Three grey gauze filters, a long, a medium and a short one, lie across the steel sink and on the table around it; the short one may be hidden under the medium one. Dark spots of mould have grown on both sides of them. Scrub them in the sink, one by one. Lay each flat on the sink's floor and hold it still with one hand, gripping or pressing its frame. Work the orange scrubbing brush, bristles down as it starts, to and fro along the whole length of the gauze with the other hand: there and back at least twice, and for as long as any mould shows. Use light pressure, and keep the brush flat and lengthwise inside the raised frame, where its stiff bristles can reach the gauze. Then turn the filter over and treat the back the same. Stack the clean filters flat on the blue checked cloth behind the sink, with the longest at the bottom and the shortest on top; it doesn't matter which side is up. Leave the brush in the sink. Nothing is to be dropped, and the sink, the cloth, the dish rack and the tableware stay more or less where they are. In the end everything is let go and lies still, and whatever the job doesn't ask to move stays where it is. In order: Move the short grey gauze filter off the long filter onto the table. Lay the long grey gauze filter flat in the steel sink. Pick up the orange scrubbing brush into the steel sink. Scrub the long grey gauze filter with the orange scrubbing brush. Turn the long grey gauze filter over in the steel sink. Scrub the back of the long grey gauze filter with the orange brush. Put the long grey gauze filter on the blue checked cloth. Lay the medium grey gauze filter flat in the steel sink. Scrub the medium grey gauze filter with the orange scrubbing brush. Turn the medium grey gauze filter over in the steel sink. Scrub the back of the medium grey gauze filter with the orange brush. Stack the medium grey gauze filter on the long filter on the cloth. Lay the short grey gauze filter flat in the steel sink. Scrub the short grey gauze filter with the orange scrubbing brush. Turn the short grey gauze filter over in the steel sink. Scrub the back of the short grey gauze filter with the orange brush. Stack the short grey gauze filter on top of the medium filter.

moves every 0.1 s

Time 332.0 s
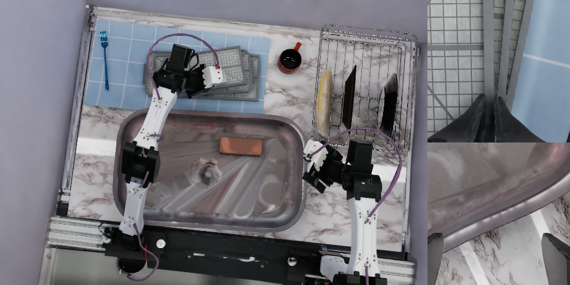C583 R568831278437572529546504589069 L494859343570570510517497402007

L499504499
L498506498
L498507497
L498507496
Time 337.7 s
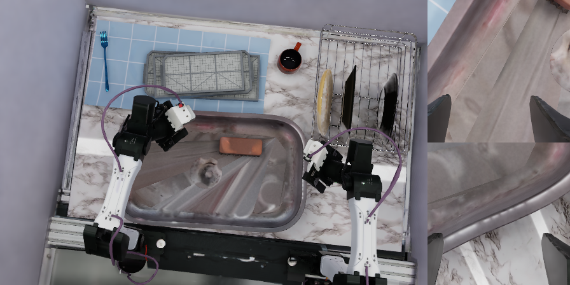C583 R568831278437572529546504589069 L471830305560572534551498414058

L503492504503502499500
L501497501
hold
L499503498
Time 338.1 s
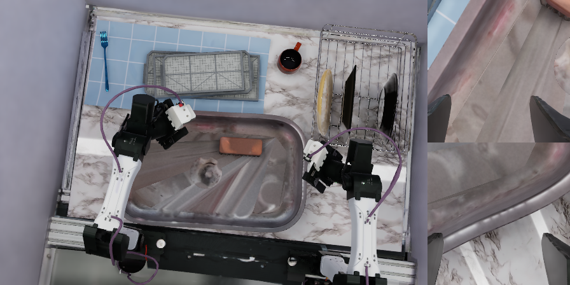C583 R568831278437572529546504589069 L472828306561571535550500413058

L499502498
L499502498
L499503498
L499502498
L499502498
L499502498
L499502498
L499502498
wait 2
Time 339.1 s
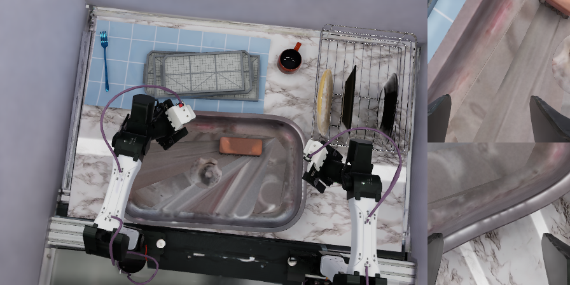C583 R568831278437572529546504589069 L472828305561571535550499413058

hold
hold
hold
hold
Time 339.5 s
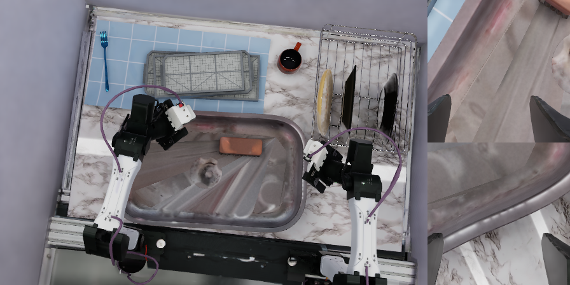C583 R568831278437572529546504589069 L472828305561571535550499413058

hold
hold
hold
hold
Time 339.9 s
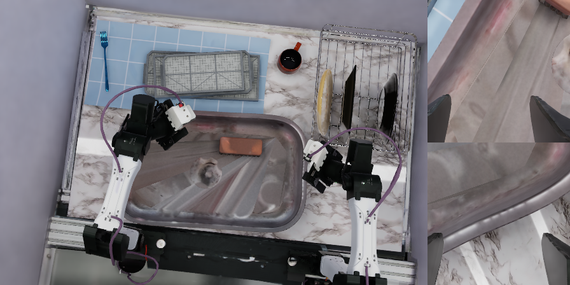C583 R568831278437572529546504589069 L472828305561571535550499413058

hold
hold
hold
hold
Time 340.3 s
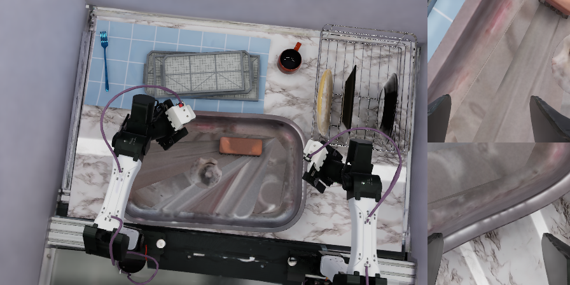C583 R568831278437572529546504589069 L472828305561571535550499413058

done
